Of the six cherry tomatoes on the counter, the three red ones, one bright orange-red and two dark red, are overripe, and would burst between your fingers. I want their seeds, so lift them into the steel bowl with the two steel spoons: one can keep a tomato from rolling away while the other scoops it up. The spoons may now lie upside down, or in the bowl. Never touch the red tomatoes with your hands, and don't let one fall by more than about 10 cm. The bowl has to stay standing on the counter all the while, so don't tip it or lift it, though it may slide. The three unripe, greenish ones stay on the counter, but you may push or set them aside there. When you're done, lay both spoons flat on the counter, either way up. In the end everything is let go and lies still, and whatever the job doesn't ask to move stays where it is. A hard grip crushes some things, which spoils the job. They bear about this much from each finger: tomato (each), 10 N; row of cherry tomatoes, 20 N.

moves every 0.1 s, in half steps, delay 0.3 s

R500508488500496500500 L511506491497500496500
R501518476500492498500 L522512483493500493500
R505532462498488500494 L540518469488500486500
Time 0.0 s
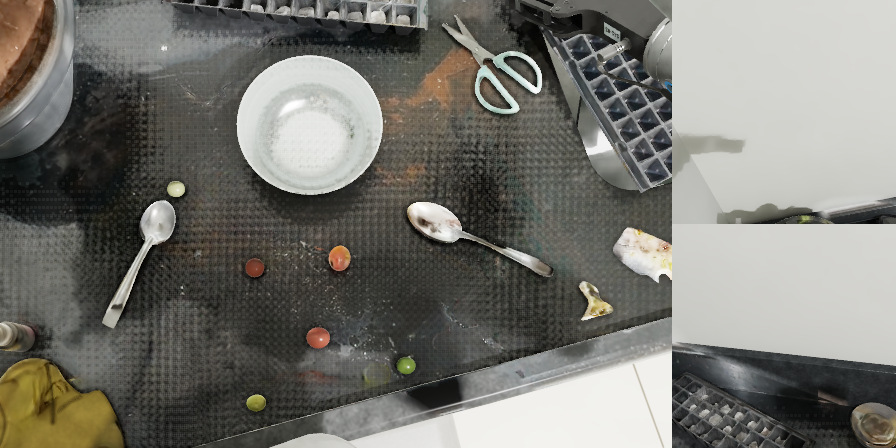C579 R550662341457558569586504550062e578649243 L413573327491579561599502512062e433544241

R504540452498486500494 L553524460484500482500
R506538452498488500500e520498450 L551522462484502484500
R504538452498486500494e524494451 L551522464484502486500
R510540451498486498495 L555524463484502486500
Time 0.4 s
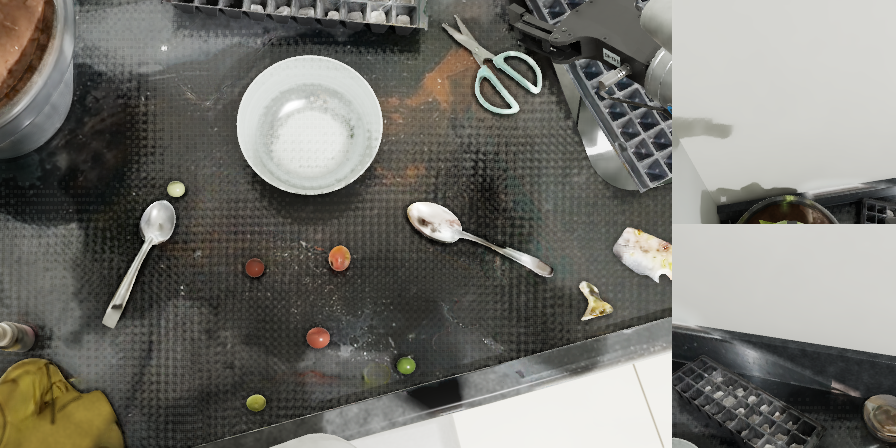C579 R549666335452558566582502557059e579649238 L418576323496583556599495513062e434543240

R509542449496486498500 L559524461484504486500
R503540446498484498494 L563528468485504488500
R503542446498484500495 L568530476489504493500
R503542448496486499500e515490462 L569528479493506493500e559468467
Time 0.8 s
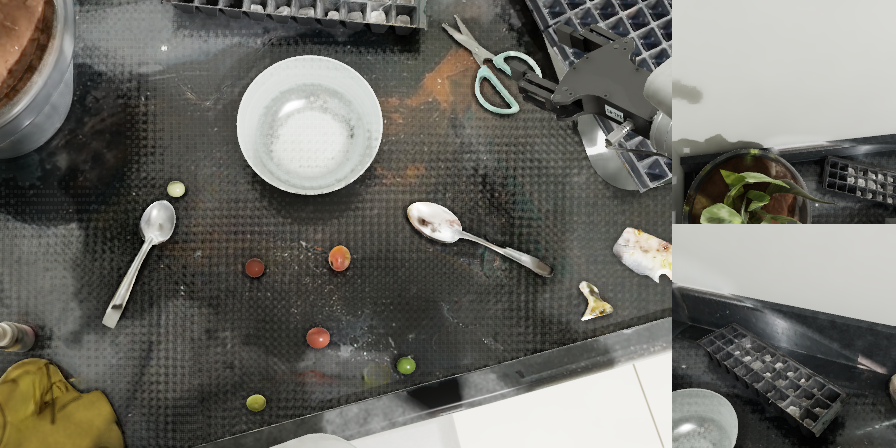C579 R550674325446559560575501566052e582649229 L429581315506589546598486513062e436542240

R503542446496486499495e519488464 L571528481495508495500
R509540447498484498495 L569530483495506495500
R509540449498486498500 L566530486494506497500
R505540448498486498494 L562532486494506497500
